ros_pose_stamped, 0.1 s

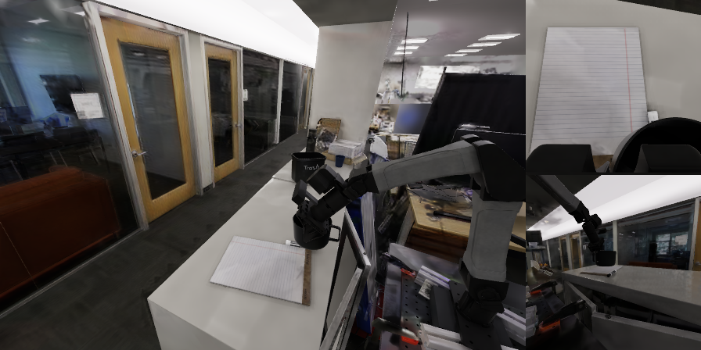R 430 55 113, 58 13 -80, 28 -96 5, 8. Camera 282 586 558, 47 -79 -40, -85 -52 3
pose: {position: {x: 0.4297, y: 0.0548, z: 0.1129}, orientation: {x: -0.938, y: -0.144, z: -0.313, w: 0.023}}
gripper: {position: 0.0084}

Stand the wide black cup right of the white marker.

pose: {position: {x: 0.4431, y: 0.0221, z: 0.1356}, orientation: {x: -0.927, y: -0.138, z: -0.349, w: 0.020}}
gripper: {position: 0.0000}
